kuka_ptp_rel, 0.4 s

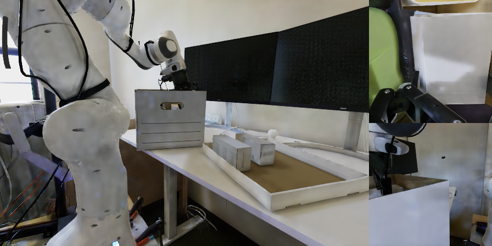R joints -28 -26 62 -125 9 123 143, 447 299 188, 29 -13 -95, 87 -37 32, 83. Camera -53 -432 267, 54 82 -19, 84 -54 1

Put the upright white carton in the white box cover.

PTP_REL {A1 0.10, A2 -0.55, A3 -1.41, A4 2.93, A5 0.02, A6 -3.18, A7 -1.00}
GRIP(43.5)
